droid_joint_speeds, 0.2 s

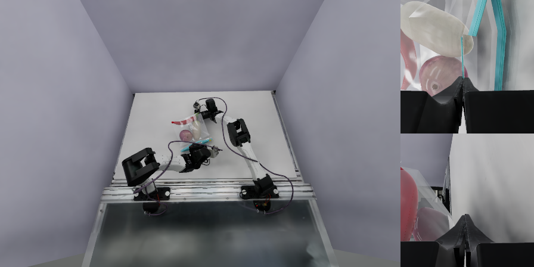R joints 25 161 127 2 -74 46, 448 94 43, -20 97 -15, 25 -10 -96, 0. L joints -64 95 39 13 -46 41, 276 59 78, 87 -15 -48, -50 -20 -84, 1. Camera -152 13 951, 50 1 -87, -1 -100 -2

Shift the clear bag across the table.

[0.00, 0.00, 0.00, 0.00, 0.00, 0.00, 1.00, 0.00, 0.02, 0.00, 0.01, 0.00, 0.00, 1.00]
